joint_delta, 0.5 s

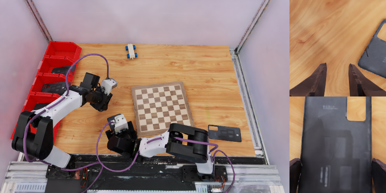R joints 79 111 52 14 44 35, 183 90 19, 78 37 -50, 43 -90 0, 76. L joints -18 88 54 -30 14 17, 301 173 68, 34 -37 -87, -64 -77 7, 23. Camera -157 -26 992, 49 0 -87, 2 -100 1

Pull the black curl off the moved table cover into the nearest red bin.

R501518481492499498494 L446475439549538640501
